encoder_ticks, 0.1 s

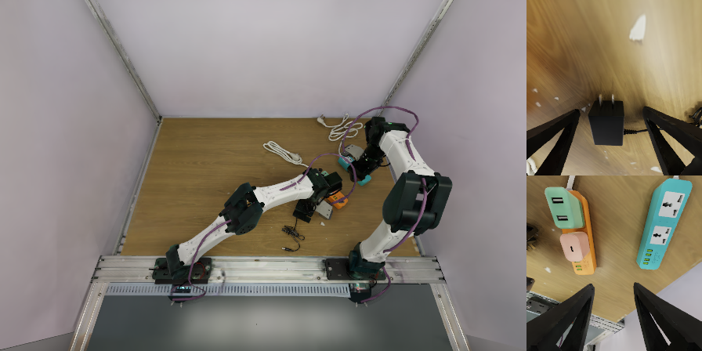R joints -7 101 85 -74 0 -44, 320 -344 129, 1 -1 -100, 61 -79 1, 50. L joints -65 148 134 -73 -4 51, 230 -151 17, 8 -2 -100, -90 43 -8, 81. Camera -114 17 849, 51 0 -86, 1 -100 0
1970,3192,3010,1211,2052,1547,50,1307,3734,3571,1223,2007,2630,81

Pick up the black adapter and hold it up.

1970,3192,3010,1210,2052,1547,50,1308,3737,3574,1227,2002,2625,77
